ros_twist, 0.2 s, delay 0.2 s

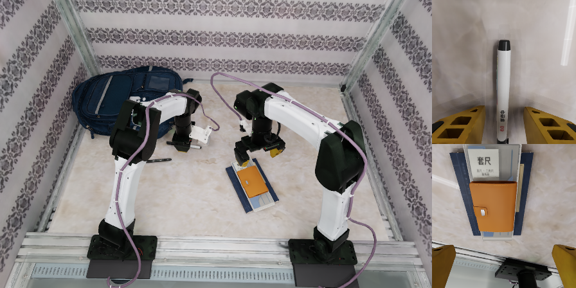R 255 -109 137, -18 -7 -98, 38 -93 0, 92. L 386 147 13, -2 1 -100, -99 14 2, 33. Camera -190 41 870, 56 -1 -83, 1 -100 3

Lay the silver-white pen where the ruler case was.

right_twist: {linear: {x: 0.002, y: 0.000, z: 0.007}, angular: {x: -0.01, y: 0.00, z: 0.00}}
right_gripper: {position: 0.093}
left_twist: {linear: {x: -0.009, y: 0.003, z: 0.000}, angular: {x: 0.00, y: 0.03, z: 0.00}}
left_gripper: {position: 0.028}
